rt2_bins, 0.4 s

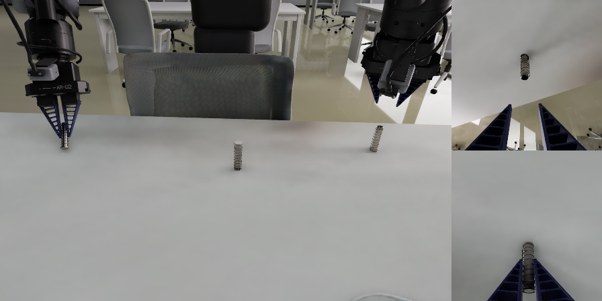R 324 -363 32, 46 12 -88, 26 -97 0, 15. L 328 317 117, -27 15 -95, -50 -87 0, 36. Camera 901 3 332, -86 -2 -51, -2 100 0

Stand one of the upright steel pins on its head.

0 136 129 131 112 184 126 255 128 128 128 128 128 128 165
